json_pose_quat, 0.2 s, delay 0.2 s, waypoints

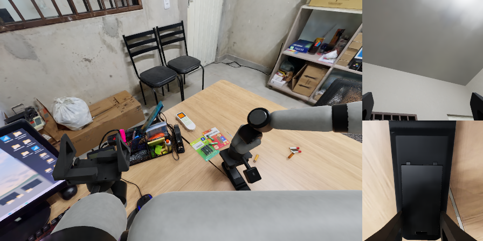R 351 -132 37, -1 -2 -100, -36 93 -2, 33. L 239 241 372, 26 -18 95, 19 -95 -23, 89. Base. Camera 64 61 602, 70 2 -72, 0 -100 -2
{"right": {"position": [0.351, -0.132, 0.037], "rotation": [0.009, 0.182, -0.983, 0.010], "gripper": 0.033}, "left": {"position": [0.239, 0.241, 0.372], "rotation": [0.109, -0.119, 0.104, -0.981], "gripper": 0.089}, "base": [0.000, 0.000, 0.000]}

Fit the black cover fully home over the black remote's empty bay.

{"right": {"position": [0.350, -0.131, 0.037], "gripper": 0.043}, "left": {"position": [0.239, 0.241, 0.373], "rotation": [0.110, -0.121, 0.104, -0.981]}}
